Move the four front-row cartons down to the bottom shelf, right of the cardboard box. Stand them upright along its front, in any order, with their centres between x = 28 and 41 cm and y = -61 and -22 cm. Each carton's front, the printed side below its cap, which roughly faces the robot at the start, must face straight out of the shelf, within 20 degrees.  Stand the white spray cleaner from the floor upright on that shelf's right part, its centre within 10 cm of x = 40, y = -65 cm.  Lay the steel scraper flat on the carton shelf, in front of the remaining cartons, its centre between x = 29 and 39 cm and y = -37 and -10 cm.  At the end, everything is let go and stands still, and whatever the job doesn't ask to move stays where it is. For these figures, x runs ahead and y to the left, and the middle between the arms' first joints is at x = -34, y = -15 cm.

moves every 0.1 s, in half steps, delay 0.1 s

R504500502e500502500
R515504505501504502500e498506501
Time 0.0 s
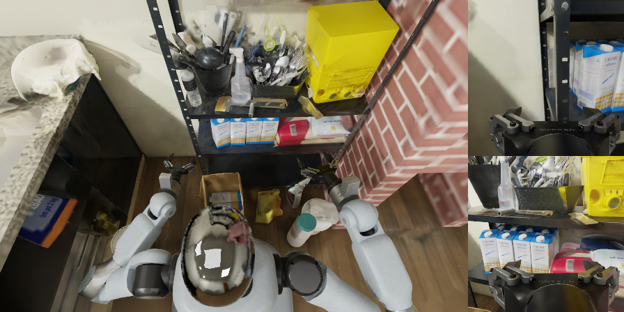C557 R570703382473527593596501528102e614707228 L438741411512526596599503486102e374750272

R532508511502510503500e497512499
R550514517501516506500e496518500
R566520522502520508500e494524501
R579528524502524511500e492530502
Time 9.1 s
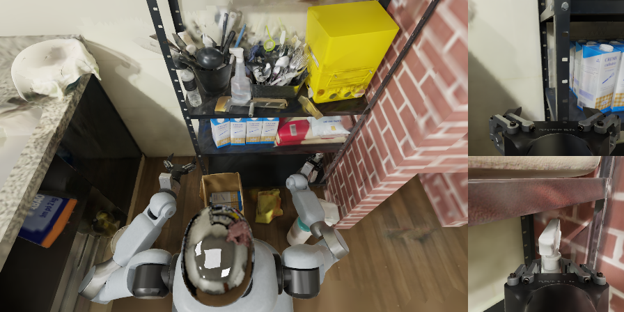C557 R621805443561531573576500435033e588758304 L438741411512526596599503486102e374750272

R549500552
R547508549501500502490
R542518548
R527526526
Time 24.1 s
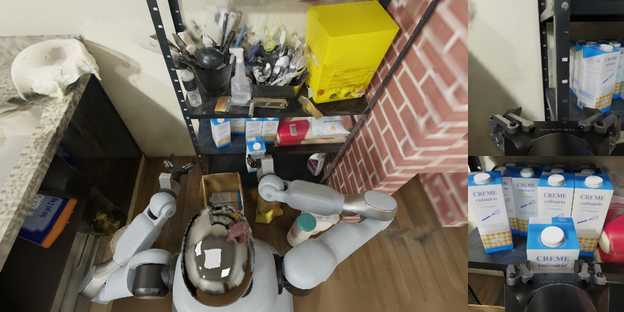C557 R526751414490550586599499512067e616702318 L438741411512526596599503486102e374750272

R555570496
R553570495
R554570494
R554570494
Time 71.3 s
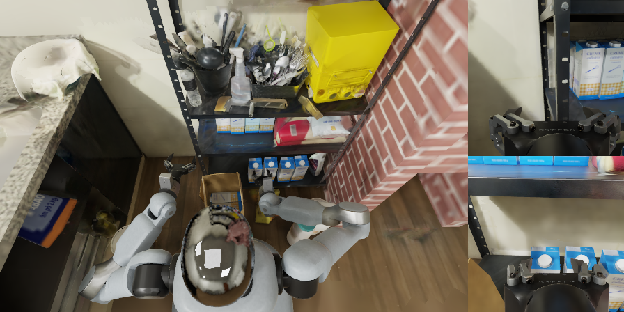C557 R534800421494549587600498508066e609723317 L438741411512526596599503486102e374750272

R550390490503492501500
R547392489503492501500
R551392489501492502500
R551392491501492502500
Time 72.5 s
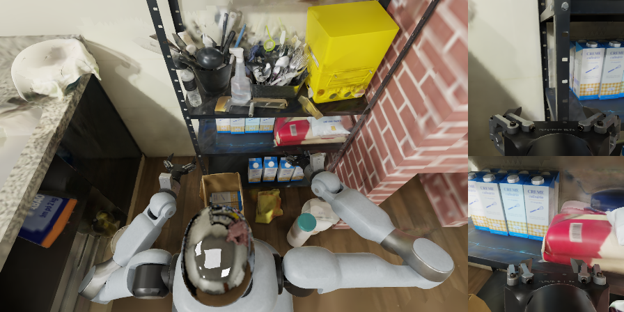C557 R565742414476547585596499528066e629691275 L438741411512526596599503486102e374750272

R566392498504494500500
R566390498505494501500
R563390498505492501500
R566390498507494500500
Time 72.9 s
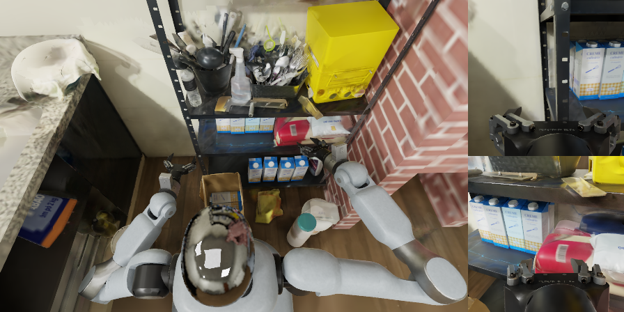C557 R577719412469546583593500536066e628688264 L438741411512526596599503486102e374750272

R566388498507494500500e497490483
R565390497505492501500e499490494
R551402512503494501500
R534408527503498501500
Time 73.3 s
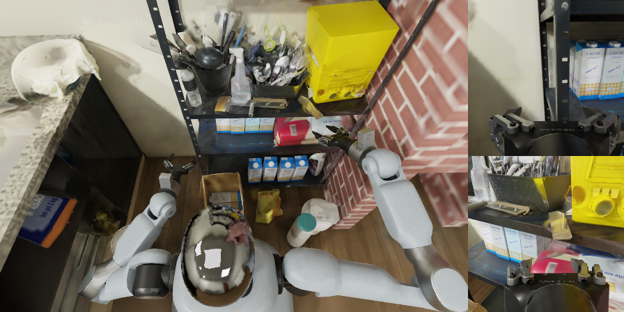C557 R589699412464544582591499540066e628687263 L438741411512526596599503486102e374750272

R505430529
R498460524
R496494514
R499506505
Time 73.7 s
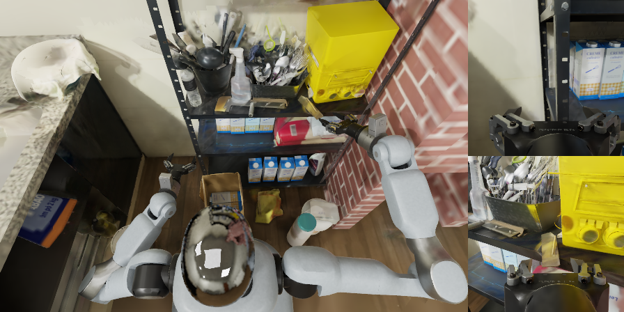C557 R589688416463541584591498542066e628687268 L438741411512526596599503486102e374750272

R501510502
R503508501e500510500
R503504501e500516500
Re500516500
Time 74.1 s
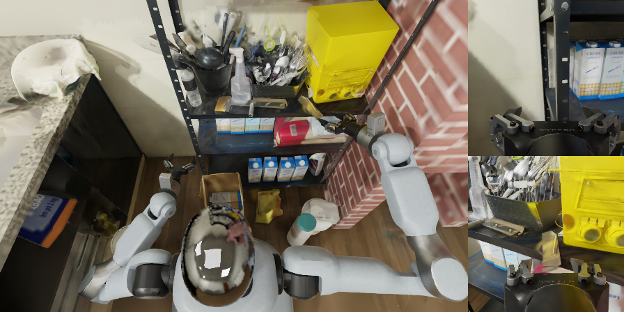C557 R589689416463542583591498542066e628685269 L438741411512526596599503486102e374750272

Re500516500
Re500516500
Re500516500
R495504512
R491508524500498500500
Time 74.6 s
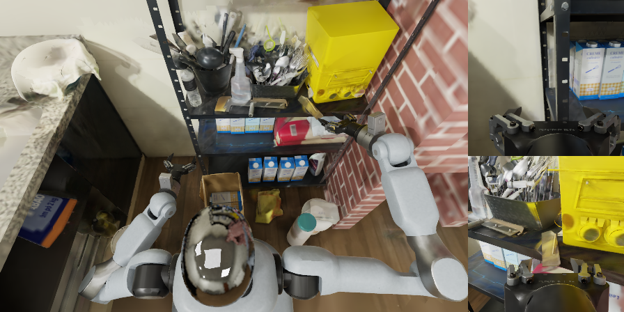C557 R589689417463542583591498541066e628683269 L438741411512526596599503486102e374750272

R479522543
R475532552497496502500e479352524
R478536545495496496500e476370530
R486550531493498495500
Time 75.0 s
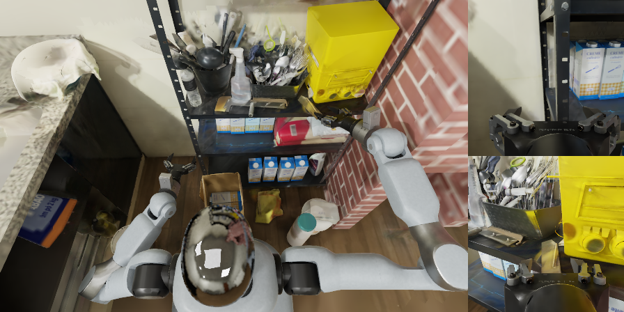C557 R585689424461540583590499543066e627671272 L438741411512526596599503486102e374750272

R489536525
R491520517
R492516514e491474517
R493514516e489474518
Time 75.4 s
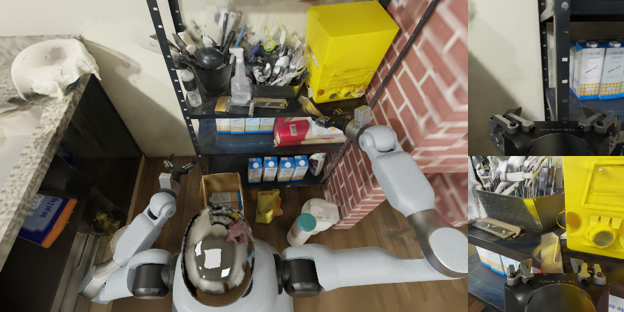C557 R583695429461541582590499544066e624662278 L438741411512526596599503486102e374750272

R497518511
R500512504499500498460
R498504501500500500460
R497504499500498500460
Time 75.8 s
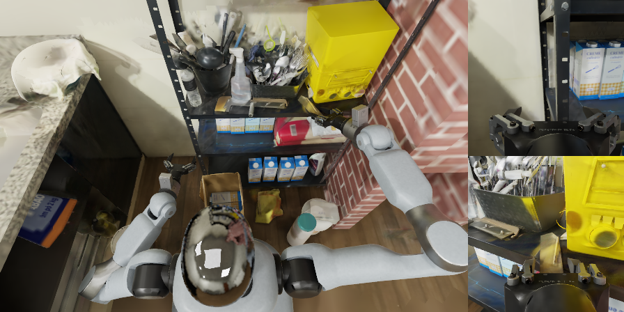C557 R582696431461542582590499543038e623659279 L438741411512526596599503486102e374750272

R497504499500498500462
R499504498500500500462
R499504498499500498462
R499496498
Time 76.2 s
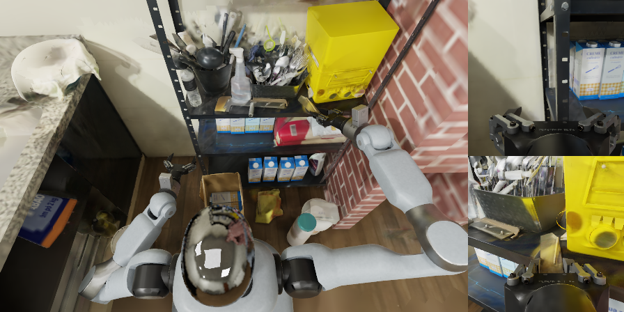C557 R582696431461542582590499544038e623659279 L438741411512526596599503486102e374750272

R499488498
R500480500
R498476501
R499480503
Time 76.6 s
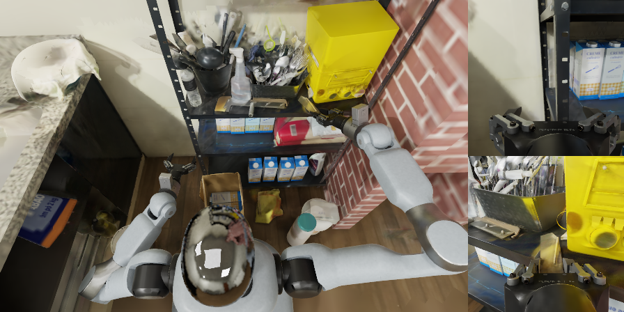C557 R582696431461543581590498544038e623658279 L438741411512526596599503486102e374750272

R498484501
R500490500
R498490501
R498492501
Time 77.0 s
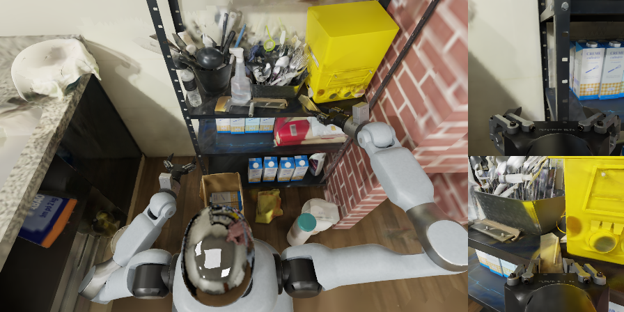C557 R582694431461543582590498544038e623658279 L438741411512526596599503486102e374750272

R498494501
R500494500
R500494500
R500496500
hold
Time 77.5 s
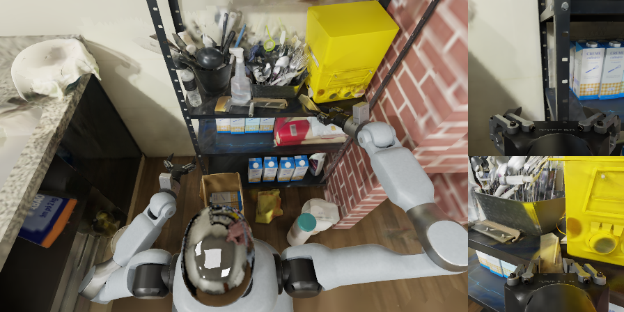C557 R582694431461543582590498544038e623658279 L438741411512526596599503486102e374750272

hold
R498498489501496502490
R496498477501490502490
R496498454498482501490
R497496435498476501490e508522465
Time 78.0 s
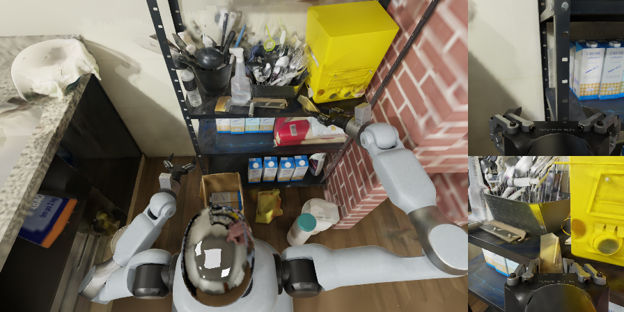C557 R581693427456542579587499549038e623660277 L438741411512526596599503486102e374750272

R503490454500484500490e503510473
R502494455502482499490
R492498438502472499490
R499500450501478502490
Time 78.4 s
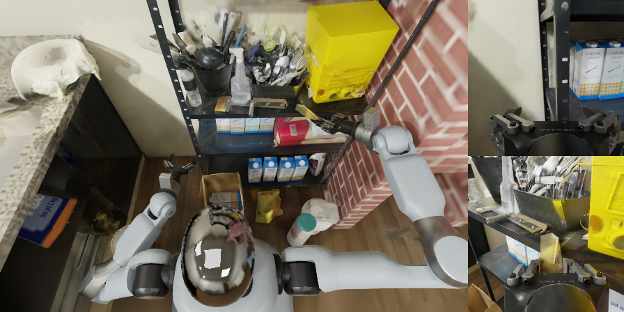C557 R578692413441543568575499566038e625664271 L438741411512526596599503486102e374750272

R487520466501488502490e502508483
R472542468500490500490e503514482
R470548469497492499490
R468548484
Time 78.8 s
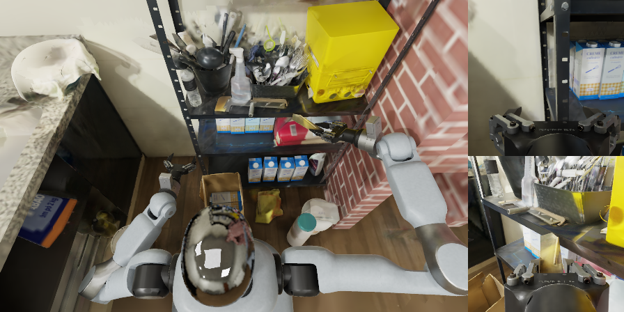C557 R576696408436542564570499571038e625667269 L438741411512526596599503486102e374750272

R463556496
R459566496
R456566500
R454568504
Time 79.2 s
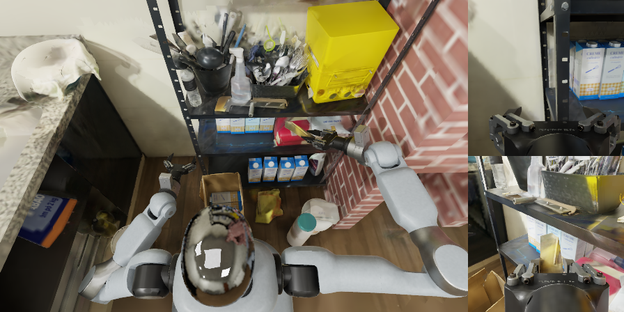C557 R568708407436542564570498571038e627673269 L438741411512526596599503486102e374750272

R454566504
R452558509
R451556515
R450552518
